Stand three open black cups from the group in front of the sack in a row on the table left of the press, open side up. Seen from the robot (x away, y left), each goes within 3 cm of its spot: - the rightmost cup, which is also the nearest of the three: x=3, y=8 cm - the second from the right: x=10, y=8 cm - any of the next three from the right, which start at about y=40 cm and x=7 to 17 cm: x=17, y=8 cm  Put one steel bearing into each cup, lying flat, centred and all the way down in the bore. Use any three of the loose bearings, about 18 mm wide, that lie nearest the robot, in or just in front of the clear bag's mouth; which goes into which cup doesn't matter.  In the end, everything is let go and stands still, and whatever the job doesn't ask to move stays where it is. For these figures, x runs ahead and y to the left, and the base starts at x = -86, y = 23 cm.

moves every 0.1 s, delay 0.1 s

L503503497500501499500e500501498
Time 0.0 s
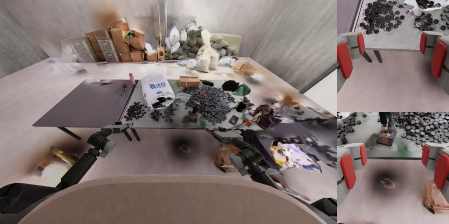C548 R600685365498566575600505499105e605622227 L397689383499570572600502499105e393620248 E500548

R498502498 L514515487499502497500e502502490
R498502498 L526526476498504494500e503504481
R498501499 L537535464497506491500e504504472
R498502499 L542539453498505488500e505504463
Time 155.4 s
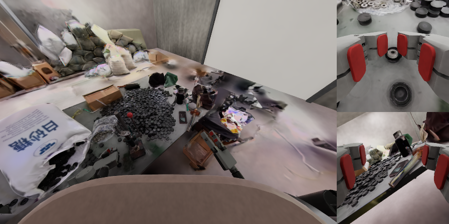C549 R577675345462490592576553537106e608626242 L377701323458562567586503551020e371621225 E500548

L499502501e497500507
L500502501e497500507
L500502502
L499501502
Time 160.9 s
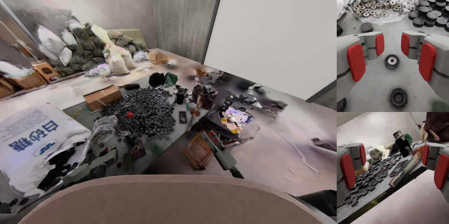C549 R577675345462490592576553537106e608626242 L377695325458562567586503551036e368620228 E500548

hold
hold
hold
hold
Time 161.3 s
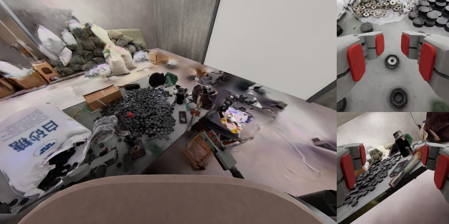C549 R577675345462490592576553537106e608626242 L377695325458562567586503551036e368620228 E500548

hold
L500500500500500500505
hold
hold
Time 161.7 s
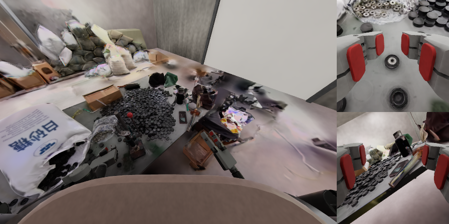C549 R577675345462490592576553537106e608626242 L377695325458562567586503551037e368620228 E500548

hold
hold
hold
hold
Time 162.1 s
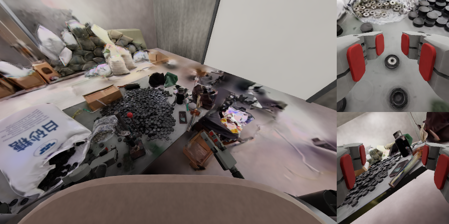C549 R577675345462490592576553537106e608626242 L377695325458562567586503551037e368620228 E500548

hold
hold
hold
hold
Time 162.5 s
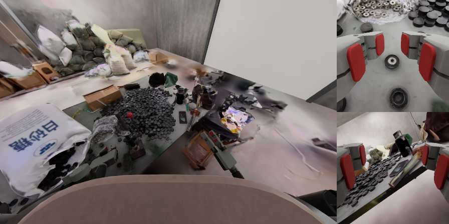C549 R577675345462490592576553537106e608626242 L377695325458562567586503551037e368620228 E500548

hold
hold
hold
hold
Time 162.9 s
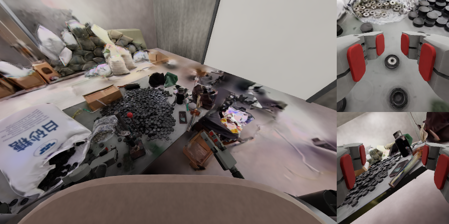C549 R577675345462490592576553537106e608626242 L377695325458562567586503551037e368620228 E500548

hold
hold
hold
hold
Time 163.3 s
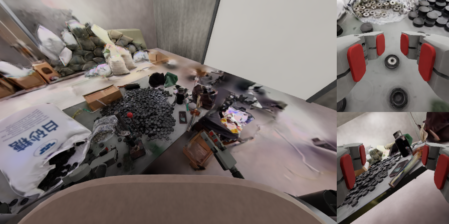C549 R577675345462490592576553537106e608626242 L377695325458562567586503551036e368620228 E500548

hold
hold
hold
hold
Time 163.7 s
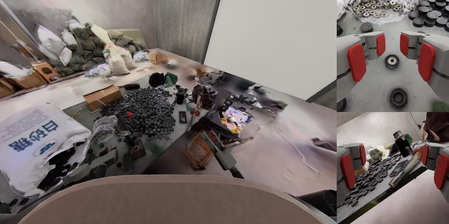C549 R577675345462490592576553537106e608626242 L377695325458562567586503551035e368620228 E500548

hold
hold
hold
hold
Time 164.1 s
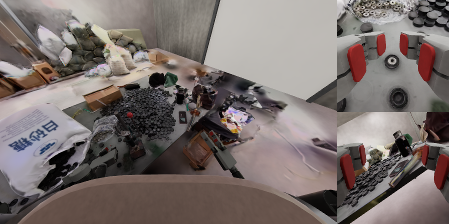C549 R577675345462490592576553537106e608626242 L377695325458562567586503551034e368620228 E500548

hold
hold
hold
hold
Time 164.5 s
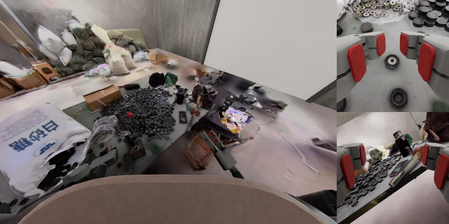C549 R577675345462490592576553537106e608626242 L377695325458562567586503551033e368620228 E500548

hold
hold
hold
hold
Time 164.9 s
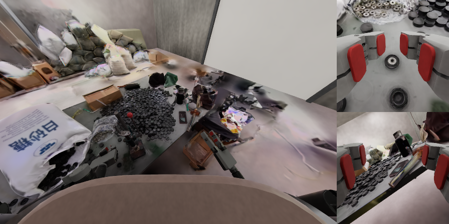C549 R577675345462490592576553537106e608626242 L377695325458562567586503551033e368620228 E500548

hold
hold
hold
hold
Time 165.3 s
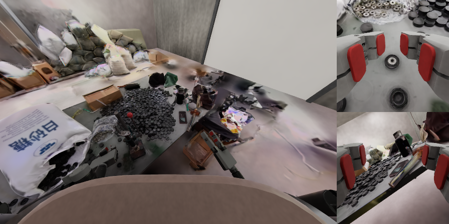C549 R577675345462490592576553537106e608626242 L377695325458562567586503551033e368620228 E500548

hold
hold
hold
hold
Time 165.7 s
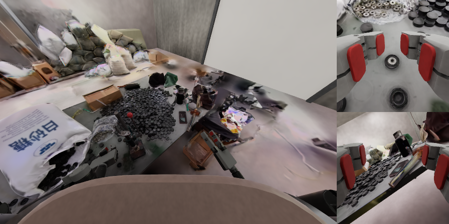C549 R577675345462490592576553537106e608626242 L377695325458562567586503551033e368620228 E500548

hold
hold
L499500502501500501500e501501501
L494501506502499502500e503502502
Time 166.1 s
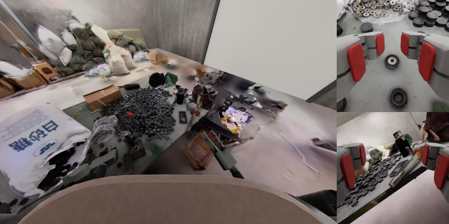C549 R577675345462490592576553537106e608626242 L377695325458561567586503551034e369620228 E500548

L487502511504497503500e505503504
L482502516507496505500e507504507
L479501520508497506500e509505509
L477501523509497506500e509505510
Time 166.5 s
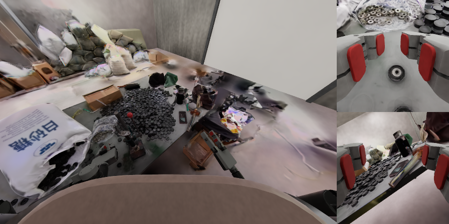C549 R577675345462490592576553537106e608626242 L370695330452554569583504555034e371622230 E500548

L476501523509497506500e511505512
L478500524509498507500e513505513
L480501522508499506500e513505514
L481503520507500506500e512504514
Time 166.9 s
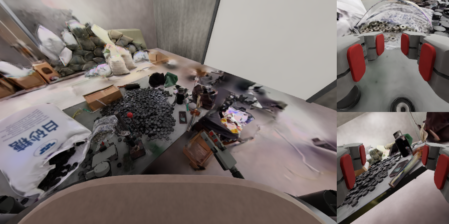C549 R577675345462490592576553537106e608626242 L361696340445539574581504558034e376624235 E500548

L484502519507500505500e513504514
L488502516505501504500e511503512
L490503514504502504500e510502511
L493503510503502503500e508501510
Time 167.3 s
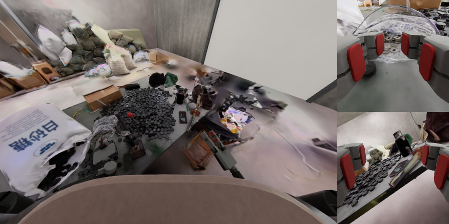C549 R577675345462490592576553537106e608626242 L354697347443528578581504558034e381625240 E500548

L496503508e506501507
L498502505e504501504
L499501502e502500502
hold
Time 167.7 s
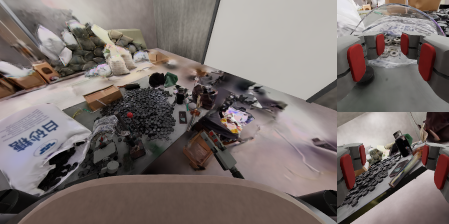C549 R577675345462490592576553537106e608626242 L352698350444525579582504557034e383625243 E500548

hold
hold
hold
hold
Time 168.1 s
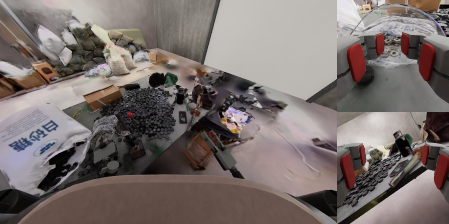C549 R577675345462490592576553537106e608626242 L352698350444525579582504557035e383625243 E500548

hold
L500500500501500500505
hold
L498502503e502500504
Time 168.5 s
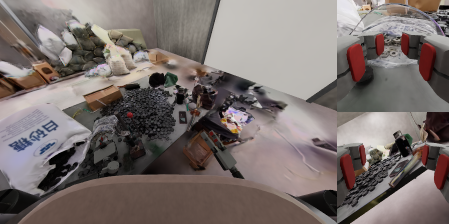C549 R577675345462490592576553537106e608626242 L352698350444525579582504557037e384625244 E500548

L496507509e507500512
L494511513e513499518
L496508511e511499516
L499503505e505500507
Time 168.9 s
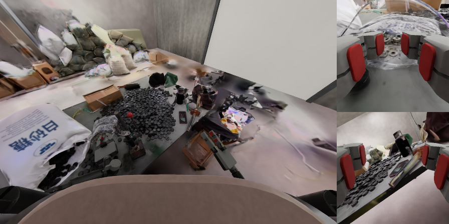C549 R577675345462490592576553537106e608626242 L350701354444525579582504557037e386625248 E500548

hold
hold
hold
hold
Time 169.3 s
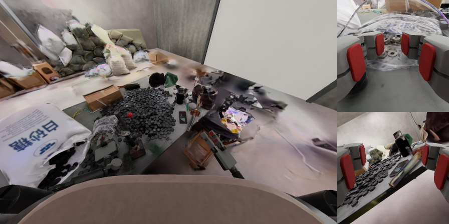C549 R577675345462490592576553537106e608626242 L350701354444525579582504557037e388625249 E500548

hold
hold
hold
hold
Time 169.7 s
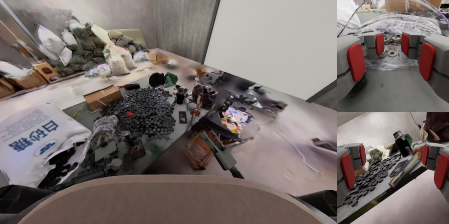C549 R577675345462490592576553537106e608626242 L350701354444525579582504557037e388625249 E500548

hold
L500501500
L500502500500500500505
L500503500
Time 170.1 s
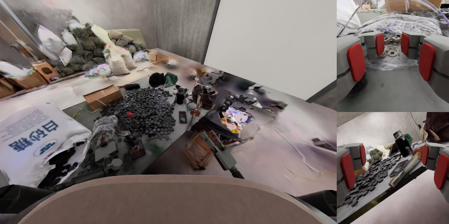C549 R577675345462490592576553537106e608626242 L350701354444524579582504557037e388625249 E500548

L500503500
hold
L500502501
L500503501
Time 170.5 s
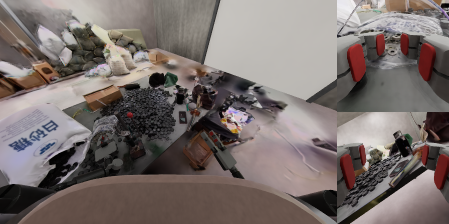C549 R577675345462490592576553537106e608626242 L350702354444524579582504557036e389625250 E500548

L500503500
L500502500
L501502500
L501503500
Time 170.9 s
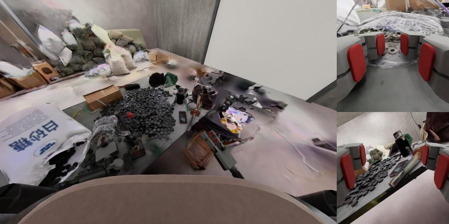C549 R577675345462490592576553537106e608626242 L350703355444524579582504557036e391625251 E500548

L500502500
hold
hold
hold
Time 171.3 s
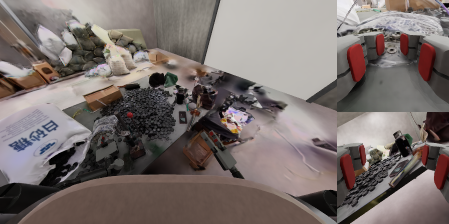C549 R577675345462490592576553537106e608626242 L350703355444524579582503557035e392625252 E500548

hold
hold
L500501500500500500486
L501501500500500500486
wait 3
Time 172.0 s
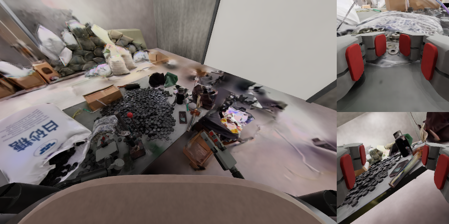C549 R577675345462490592576553537106e608626242 L350703355444524579582504557021e392625252 E500548

hold
L500494500
L500488500
L501486500
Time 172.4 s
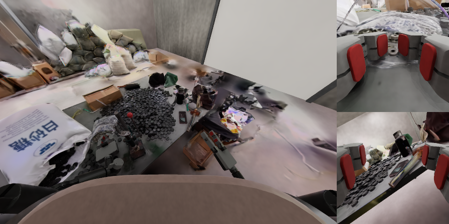C549 R577675345462490592576553537106e608626242 L351702355444525579582504557020e390625251 E500548

L500491499
L501491498
L502488497
L503488496
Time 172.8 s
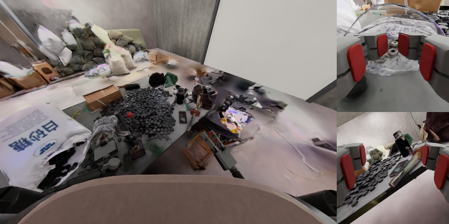C549 R577675345462490592576553537106e608626242 L351697354444525579582504557020e384625247 E500548

L503487496
L501493497
hold
hold
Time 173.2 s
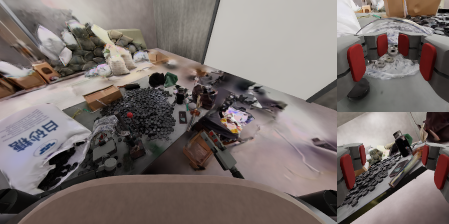C549 R577675345462490592576553537106e608626242 L352693353444525579582503557020e380624244 E500548

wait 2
L505502498499501500500e500501498
L517505491498502499500e501502491
L532509480496503497500e503504481
L543512470494504496500e504504473
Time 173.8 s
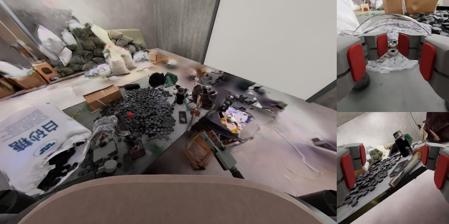C549 R577675345462490592576553537106e608626242 L357695350446527580583504555020e380624241 E500548

L549511461492504495500e505503466
L549509455491503494500e506502462
L547505450491502493500e507499459
L540502448491501493500e506497459
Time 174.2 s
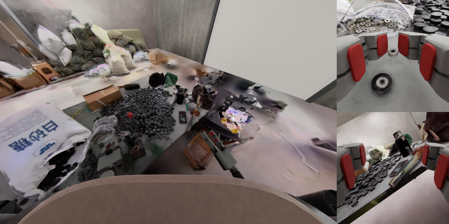C549 R577675345462490592576553537106e608626242 L377698333453540578587504550020e382625227 E500548

L531499449490500493500e506494461
L523497453490499494500e506492464
L514497460492497495500e506492470
L508498469494498496500e504493478
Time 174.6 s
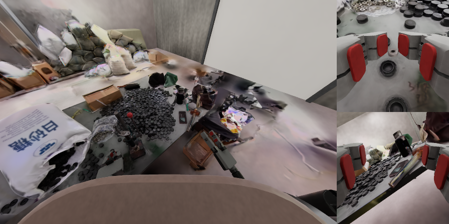C549 R577675345462490592576553537106e608626242 L389697313457555572587504550020e384623211 E500548

L504498482496499497500e501495487
L501500492e501498495
hold
hold
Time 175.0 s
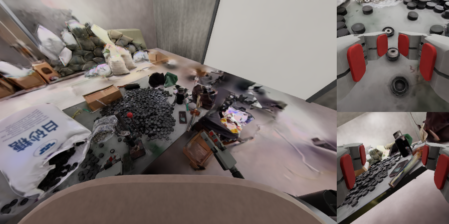C549 R577675345462490592576553537106e608626242 L391696307457559568586503551020e385621206 E500548

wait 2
L499504502e499501504
L496511505e495503511
L494512506e494503512
L496506504e497502506
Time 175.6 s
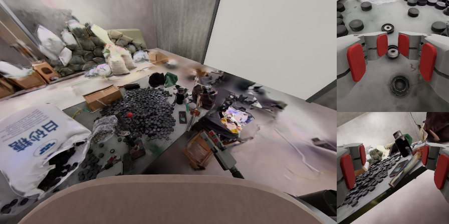C549 R577675345462490592576553537106e608626242 L390699307458560568586503551020e384622208 E500548

L499502501
hold
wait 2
L500501502
L499501503
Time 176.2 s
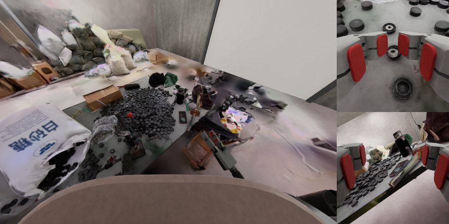C549 R577675345462490592576553537106e608626242 L389700308457560568586504551020e383622209 E500548

L499501502
L500501501e505499495
L500502502e506499494
L499502501
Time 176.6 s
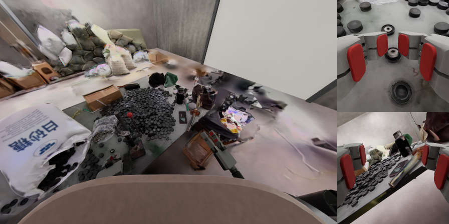C549 R577675345462490592576553537106e608626242 L389701309457559568586503551020e384622209 E500548

L499501501
L500502501
L500502501
L500502502
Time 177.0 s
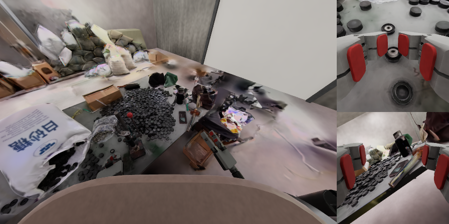C549 R577675345462490592576553537106e608626242 L389701309457560568586504551020e385622209 E500548

L499502501
hold
L500501501
L499501501
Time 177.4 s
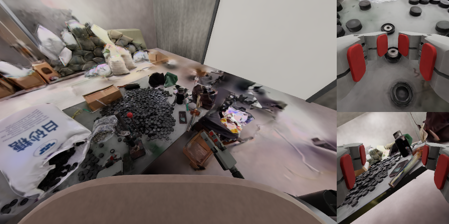C549 R577675345462490592576553537106e608626242 L389702310457560568586504551020e385622209 E500548

L499500502e503500497
Le503500497
hold
hold
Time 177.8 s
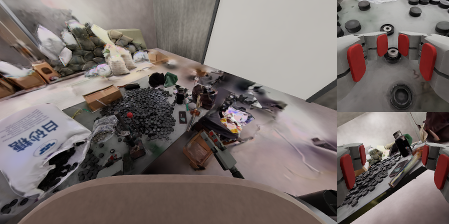C549 R577675345462490592576553537106e608626242 L388702311457560568586504551020e385622209 E500548

hold
L499501500500500500507
L499500500500500500507
hold
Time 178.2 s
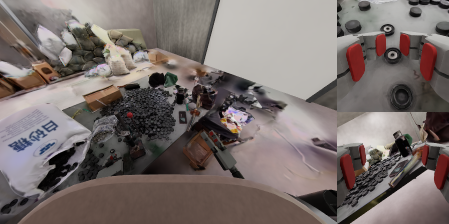C549 R577675345462490592576553537106e608626242 L388702311457559568586503551024e385622209 E500548

hold
L500498499
L500496499
L500493500500500500511
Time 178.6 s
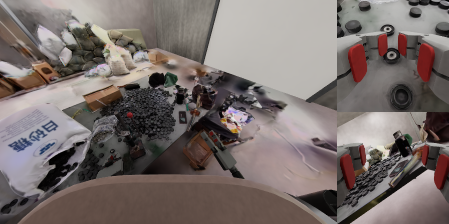C549 R577675345462490592576553537106e608626242 L388701311457560568586503551024e385622208 E500548

L500491500500500500513
L500489500
L500487500
L500488500
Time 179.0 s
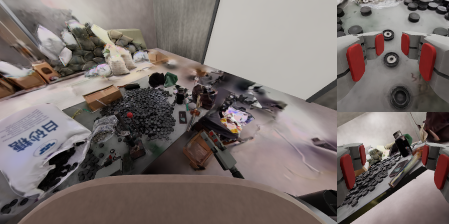C549 R577675345462490592576553537106e608626242 L388697311457560568586503551036e385622207 E500548

L500494500
hold
hold
hold
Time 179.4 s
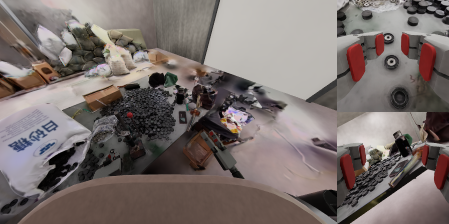C549 R577675345462490592576553537106e608626242 L388695311457560568586503551037e384621207 E500548

hold
hold
hold
hold
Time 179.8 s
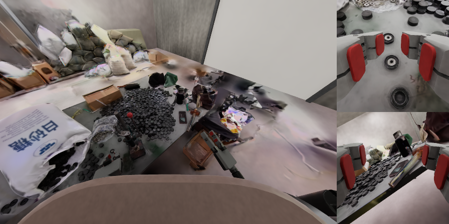C549 R577675345462490592576553537106e608626242 L388695311457560568586503551037e384621207 E500548

hold
hold
hold
hold
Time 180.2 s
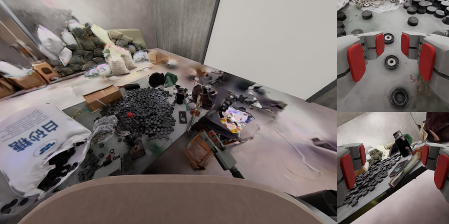C549 R577675345462490592576553537106e608626242 L388695311457560568586503551037e384621207 E500548

hold
hold
hold
hold
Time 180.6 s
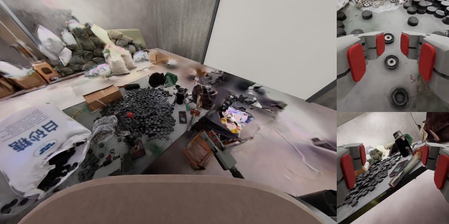C549 R577675345462490592576553537106e608626242 L388695311457560568586503551036e384621207 E500548

hold
hold
hold
hold
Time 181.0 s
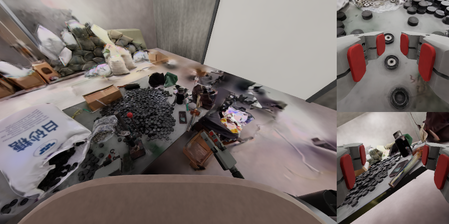C549 R577675345462490592576553537106e608626242 L388695311457560568586503551036e384621207 E500548

hold
hold
hold
L500500500500500500506
